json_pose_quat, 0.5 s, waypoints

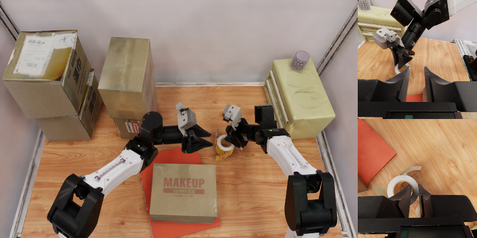R 454 -180 83, 41 66 -63, 85 -52 1, 17. L 377 -92 226, 11 -99 -3, -98 -11 14, 30. Camera -6 -5 1027, 49 1 -87, 0 -100 -1
{"right": {"position": [0.454, -0.180, 0.083], "rotation": [0.207, -0.787, -0.444, -0.375], "gripper": 0.017}, "left": {"position": [0.377, -0.092, 0.226], "rotation": [0.500, 0.567, -0.442, 0.483], "gripper": 0.030}}

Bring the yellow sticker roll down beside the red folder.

{"right": {"position": [0.452, -0.183, 0.074], "rotation": [0.210, -0.786, -0.443, -0.377], "gripper": 0.000}, "left": {"position": [0.376, -0.092, 0.226]}}
